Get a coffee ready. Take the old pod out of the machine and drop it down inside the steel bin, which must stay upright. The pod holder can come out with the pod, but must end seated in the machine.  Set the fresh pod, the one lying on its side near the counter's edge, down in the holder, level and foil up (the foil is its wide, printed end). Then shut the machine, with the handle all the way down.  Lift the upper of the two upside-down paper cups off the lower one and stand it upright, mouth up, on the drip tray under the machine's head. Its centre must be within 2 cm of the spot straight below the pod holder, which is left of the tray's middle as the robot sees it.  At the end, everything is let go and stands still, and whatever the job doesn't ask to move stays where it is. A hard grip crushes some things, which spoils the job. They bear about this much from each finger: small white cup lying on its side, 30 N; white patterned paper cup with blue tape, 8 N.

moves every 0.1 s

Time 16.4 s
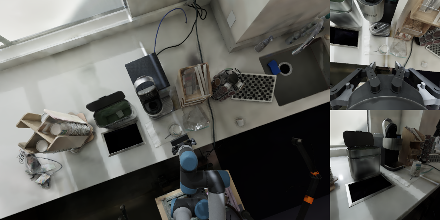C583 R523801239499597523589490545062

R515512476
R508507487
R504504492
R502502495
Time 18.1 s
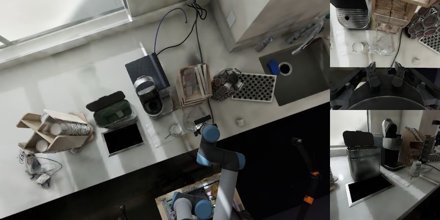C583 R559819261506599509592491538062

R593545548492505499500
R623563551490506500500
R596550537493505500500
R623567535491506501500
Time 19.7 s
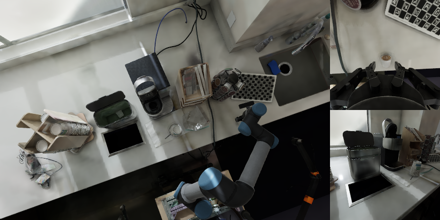C583 R632862278503599488596500527062

R503501503
R501500502
hold
hold
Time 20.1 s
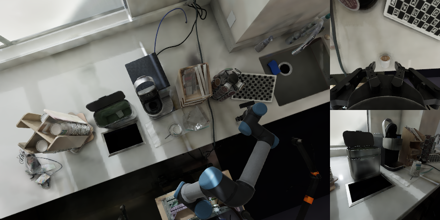C583 R633862278503599488596500527062

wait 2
R499505500
R500511500500498500500
R500517500
R500521499499496500500
R500524499499496500500
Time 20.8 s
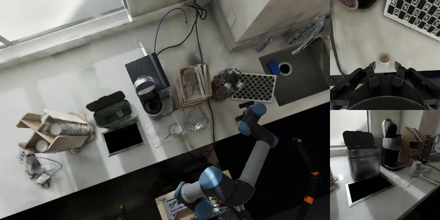C583 R633865279504599489596500528062

R500525498499496500500
R500525498499497500500
R499524497
R499519497
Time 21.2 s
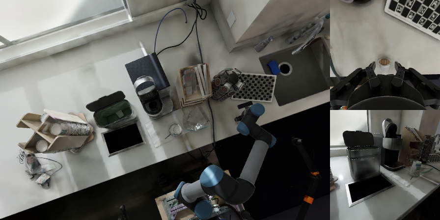C583 R634870279504599489595499531062

R499517497
R499516497
R499513497
R499513497
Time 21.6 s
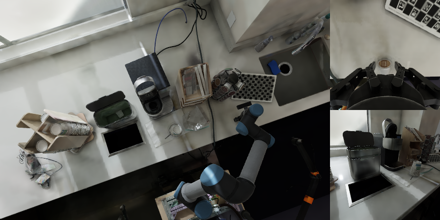C583 R633873279504599489595499531062

R499513496
R499511496
R500508497
R500506497500500500483
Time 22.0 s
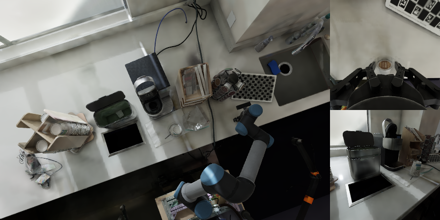C583 R633875278504599489595499531062

R500504497500500500483
R500504497499500500483
R499503497
R499502498499500500493
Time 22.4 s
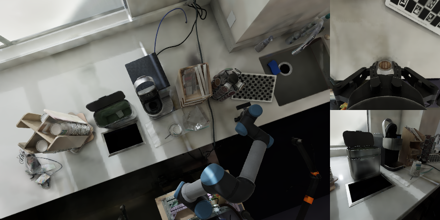C583 R634876278504599489595499531045

R499502498
R499501499
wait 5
R499495500
R499490499
R498486497
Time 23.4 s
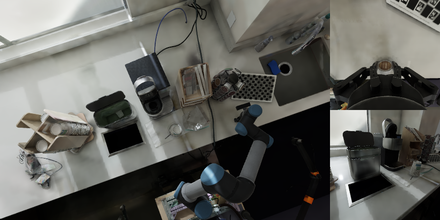C583 R633876277504599488595500531045

R498481497
R498478497
R498476496
R499480498
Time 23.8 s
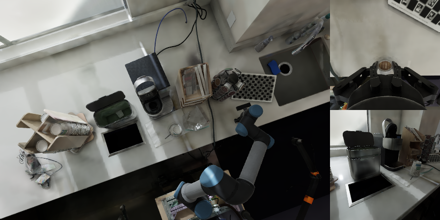C583 R632873276504599487595500531045

R500484499
R501489500
R502491501
R502493501
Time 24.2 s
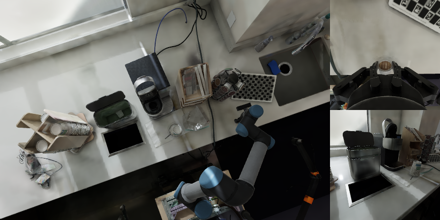C583 R632871275504599487595500531045

R502494501
R502496501
R501498501
hold
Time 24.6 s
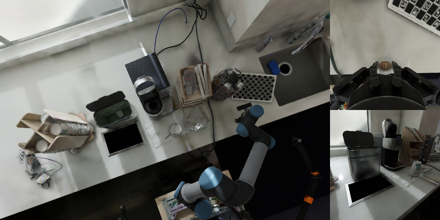C583 R632869276504599488595500531045

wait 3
R496498503502500500500
R482488510506501498500
R460473520513501496500
R432455531522502495500
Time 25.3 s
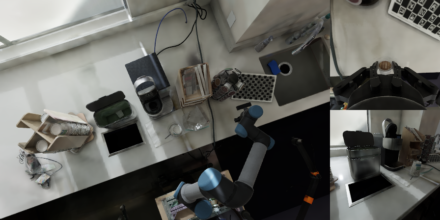C583 R631867277505599491595498531045

R402437537531502494500
R415446530526501496500
R394433528532501497500
R374421521537500499500
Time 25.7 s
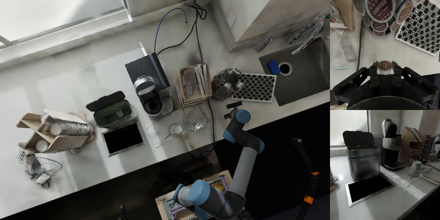C583 R608851286511598517595485527045

R395436514531499500500
R374423505536498503500
R405444500527497503500
R385432489532495507500
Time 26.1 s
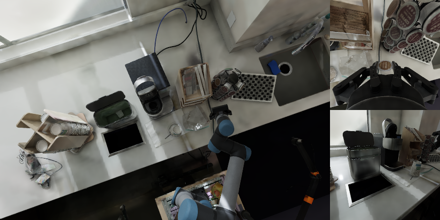C583 R582834289510589544595479522045

R411449488524496506500
R391437475530494509500
R378429461533492512500
R400443465527493510500
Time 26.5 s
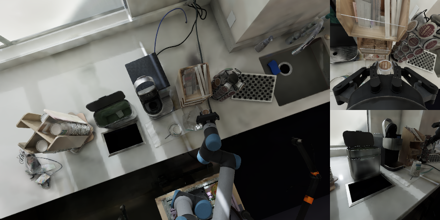C583 R557818284502576565596480521045

R395440453528491512500
R401444447526490513500
R408450445524490513500
R426461452519491511500
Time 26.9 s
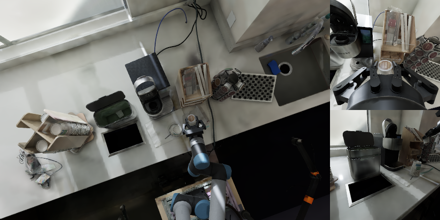C583 R536805275491561579596484523045

R449475465512493508500
R469487478507495505500
R483495487503497503500
R491500493
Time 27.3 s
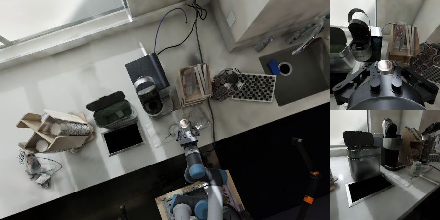C583 R525798267483552584595487527045

R494502496
R496503497
R497503498
R498503499
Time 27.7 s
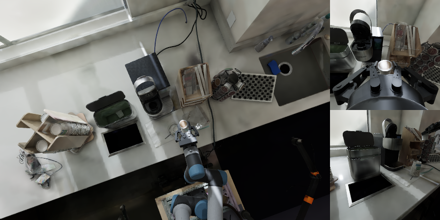C583 R524798266482551584595488528045

R499502500
hold
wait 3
R494496508501500500500
R474488526505497503500
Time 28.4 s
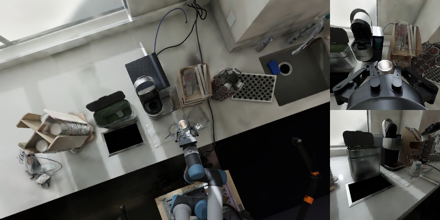C583 R523799266482552584595488528045

R444478549511494507500
R410472568516491512500
R420476559514492511500
R401480560515490514500
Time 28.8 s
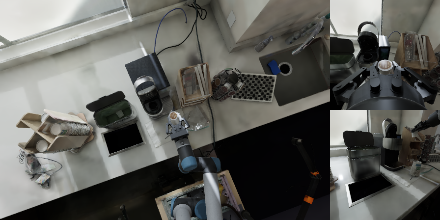C583 R509794277475543587594491532045

R396487552514490515500
R405491542512490514500
R429495529509493510500
R454497517506495507500
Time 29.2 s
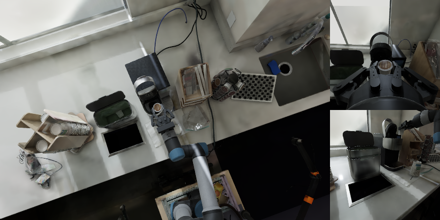C583 R485792289463529588592499539045

R475498509503498503500
R488498504
R495498502
R498498502
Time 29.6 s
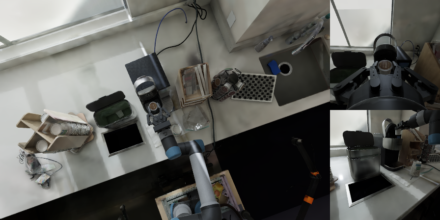C583 R480792291461527588591500540045

R500498501
R500498501
hold
hold
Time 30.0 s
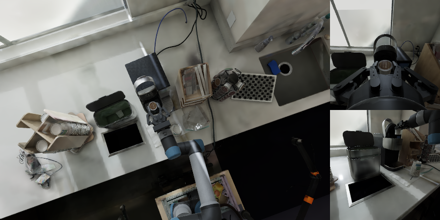C583 R480791291461527588592500540045

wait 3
R499503503
R498506506
R497508509
R496510511
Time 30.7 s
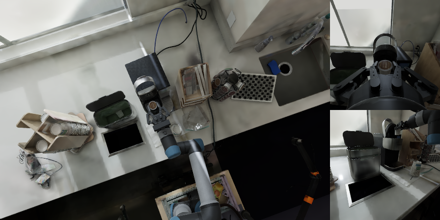C583 R480792292461527588592500540045

R496511509
R496512507
R497512505
R498513503
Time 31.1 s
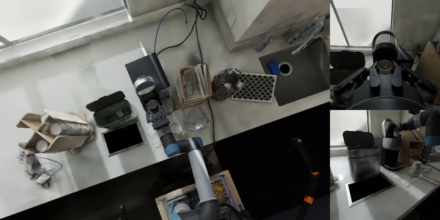C583 R479795294461527588592500540045

R499514502
R499516501
R499518500
R500520500
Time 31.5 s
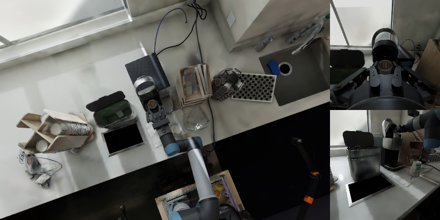C583 R479798295461527588592500540045

R500522499
R500522499
R500521499
R500519499
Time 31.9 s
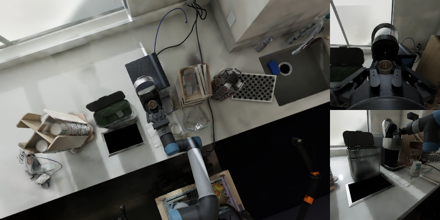C583 R479802295461527588592500540045

R500514499
R500510499
R500507499500500500513
R500505499500500500513
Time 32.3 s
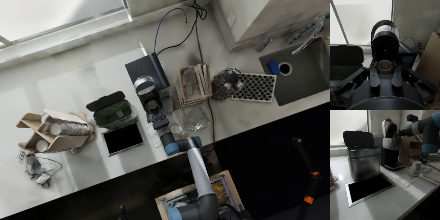C583 R479804295461527588592500540045

R500504499500500500513
R500503499500500500513
R500502500
hold
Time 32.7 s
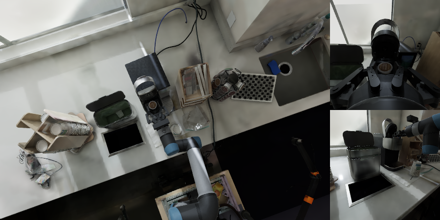C583 R479805294461527588592500540057

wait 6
R501495497
R502491495
R503486492
R504483490
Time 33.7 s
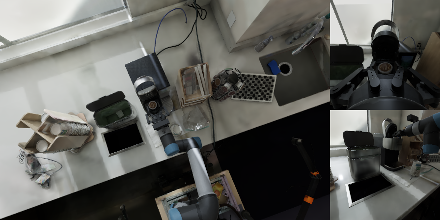C583 R479804294461527588592500540057

R505481489498500500500
R506479488
R506481490497500499500
R506481490496500499500
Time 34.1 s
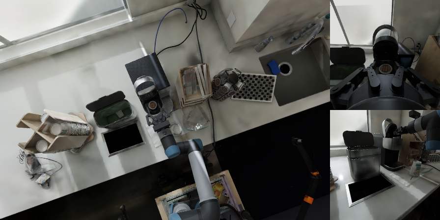C583 R480800291461528588591500540057

R506480490496500498500
R506479490495500498500
R506477490495500498500
R506475491495500498500
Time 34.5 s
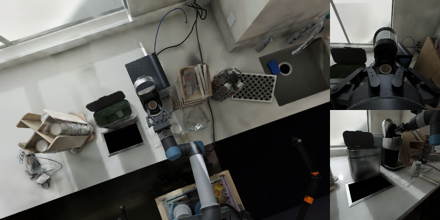C583 R481796289462532586591500540057

R506475491495500498500
R506474491495500498500
R506474491495500497500
R506475491495500497500
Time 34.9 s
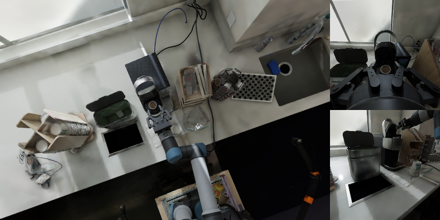C583 R482791287462537585591501541057

R506474490495500497500
R506474490495500497500
R507475490495500498500
R506480493497500498500
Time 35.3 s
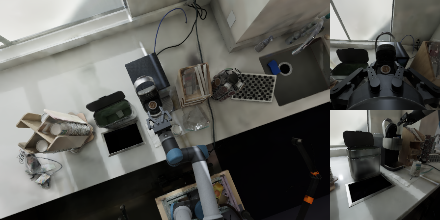C583 R483786284463543582591500541057

R505485495
R504489498
R503492499
R502494500
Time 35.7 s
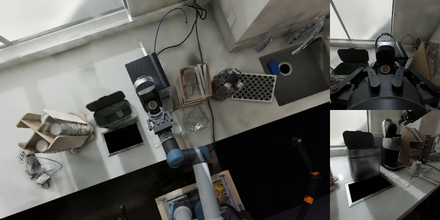C583 R483784283463544582591500541057

R502495500
R501497500
hold
hold
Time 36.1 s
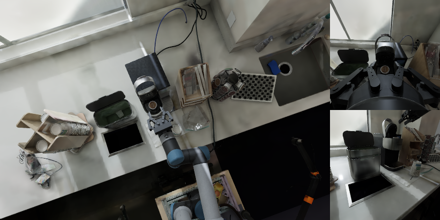C583 R484782283464544582591500541057

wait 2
R499500502
R497496509498500500500
R494491519497500499500
R491485532495500499500
R487480543493500498500
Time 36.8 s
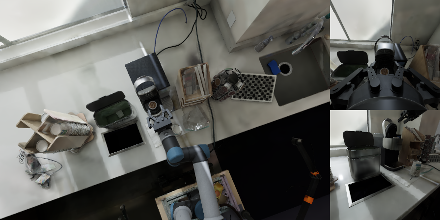C583 R483780287464545581591500541057

R483475553491500497500
R480472560490500496500
R477470563488500496500
R475470564487500495500
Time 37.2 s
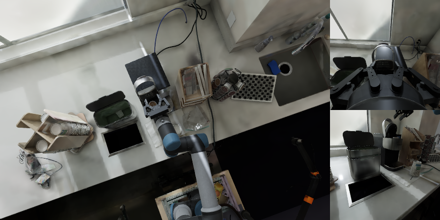C583 R479772301465552578591501540057

R474471562487500495500
R474473557486500494500
R474476551486500494500
R475480544487500494500
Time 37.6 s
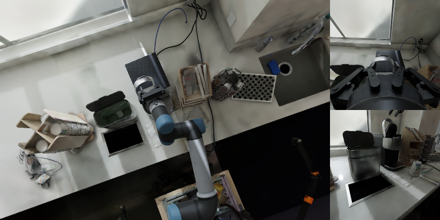C583 R473765315468562572592501540057

R477485537487500494500
R479489529488500494500
R481493522489499494500
R484497516491499495500
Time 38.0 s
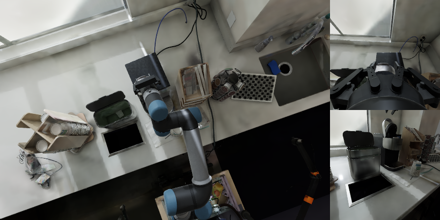C583 R469761323471569566592501540057

R487500510492499496500
R490502506494499497500
R493504503496500498500
R494504502497500499500
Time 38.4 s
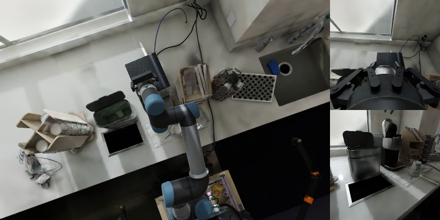C583 R467759325472573562591500541057

R496505501
R496505501
R497504500
R498503500
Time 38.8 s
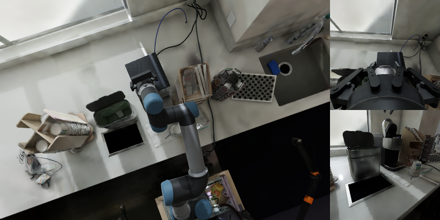C583 R466760325473574561591500541057

R499502500
hold
hold
R499504503501500500460
